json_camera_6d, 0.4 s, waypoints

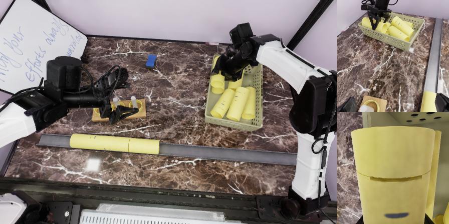R 207 -152 808, -31 20 93, 91 35 23, 52. L -115 -43 587, 83 -4 56, 33 84 -43, 89. Camera 724, 2 -46 -89
{"right": {"position": [0.207, -0.152, 0.808], "rotation": [0.276, -0.917, 0.289, 0.908, 0.347, 0.234], "gripper": 0.052}, "left": {"position": [-0.115, -0.043, 0.587], "rotation": [0.456, -0.546, -0.703, 0.333, 0.837, -0.434], "gripper": 0.089}}

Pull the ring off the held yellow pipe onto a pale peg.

{"right": {"position": [0.190, -0.160, 0.755], "rotation": [0.143, -0.966, 0.217, 0.921, 0.210, 0.329], "gripper": 0.012}, "left": {"position": [-0.115, -0.043, 0.587], "rotation": [0.455, -0.545, -0.704, 0.332, 0.837, -0.434], "gripper": 0.090}}
